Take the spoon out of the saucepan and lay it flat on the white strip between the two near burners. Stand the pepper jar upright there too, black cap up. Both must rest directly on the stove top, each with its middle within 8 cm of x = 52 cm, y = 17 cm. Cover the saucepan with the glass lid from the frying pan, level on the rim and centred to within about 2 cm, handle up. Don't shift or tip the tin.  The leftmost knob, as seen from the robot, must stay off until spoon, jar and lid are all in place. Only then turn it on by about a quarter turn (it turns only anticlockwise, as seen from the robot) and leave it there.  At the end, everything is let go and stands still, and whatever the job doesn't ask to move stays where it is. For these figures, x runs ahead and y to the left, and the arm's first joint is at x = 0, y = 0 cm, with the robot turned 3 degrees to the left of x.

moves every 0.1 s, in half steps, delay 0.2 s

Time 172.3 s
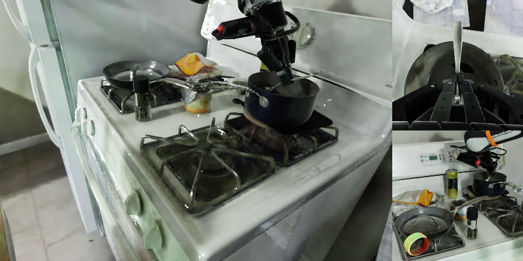C532 R560546382541583461428503431006e460480313

R484424507500496510495
R476434506502492513495
R469440502504490513495
R462456497503486515495
R457470490503484515495
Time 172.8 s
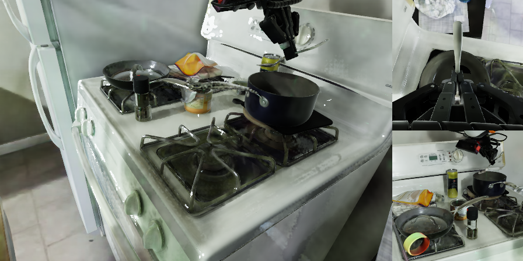C532 R557532383541583463430502429006e457476313

R446488483503478517495
R441500480505474515495
R435508479505470515495e445434438
R431508476506468513495e434432442
R430508474504468513495
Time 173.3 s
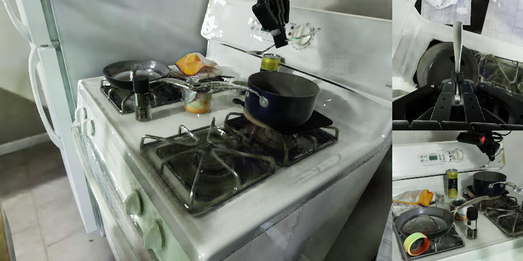C532 R549529383537588472439500421006e452469306

R430506474504468511495
R431504476502470509495
R433504479502470509495
R436502481502472509495
R440500482502472509495
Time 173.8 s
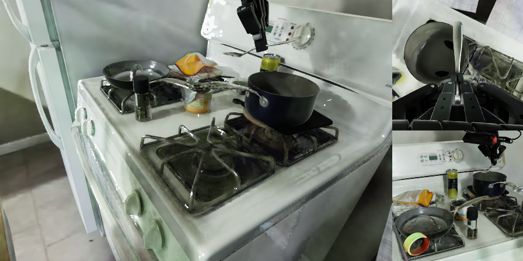C532 R538531380534592482454500411006e441460299

R448498486503474507495
R453496489503474505495
R459494492503478505495
R463492493502480502495
R462492495502480502495
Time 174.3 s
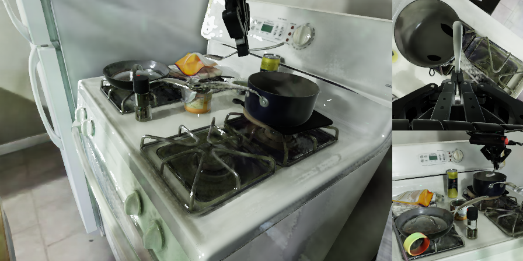C532 R529533377530595490466501406006e427454297

R462492499502478502495
R460492498502476502495
R458490498502476502495
R452492497503472505495
R444492497505468505495
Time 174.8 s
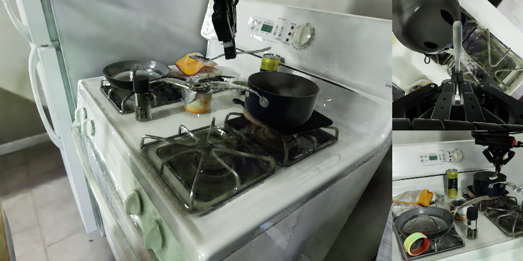C532 R522534375526596496476503403006e414451301

R425496496509460508495
R411500495508454510495
R394510491511444514495
R378520488513438517495
R374550486514432521495
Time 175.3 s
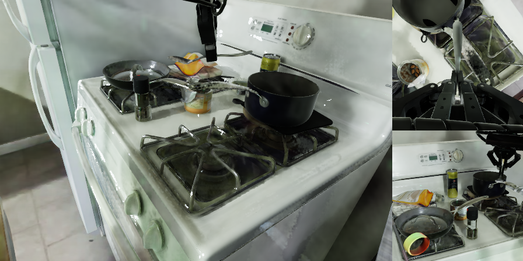C532 R510535372519598507496508400006e399451303

R377578484514430523495
R397594494512440521495
R419602507509450516495
R444596524508464512495
R460592537507472507495
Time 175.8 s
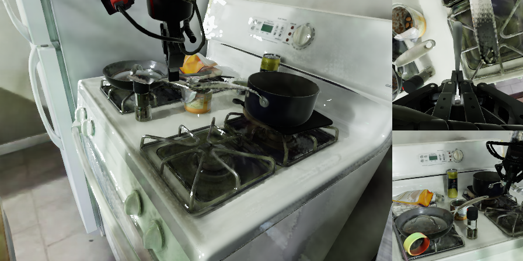C532 R492548367502598520528518406006e390451300

R474588552505478507495
R480588559505482505495
R483588566503486505495
R485586568503488505495
R485580566503488507495
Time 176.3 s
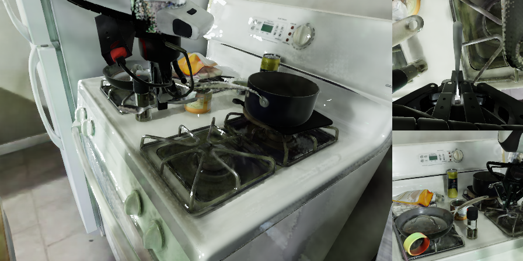C532 R488564369499598521535520408006e396450299

R486576562501490506495
R488564559501490506495
R489556555501492504495
R490546553501492504495
R488538549501492504495
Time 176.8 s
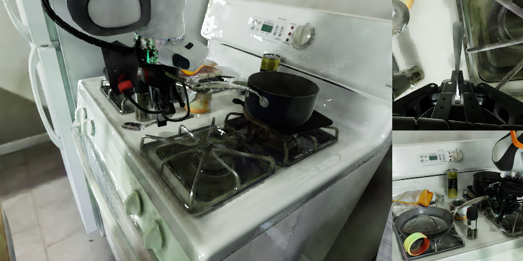C532 R487576374498598522536521409006e407450300

R489530547501492504495
R489526545501492504495
R490518543504492503495
R490510541504492503495
R490506539504492503495
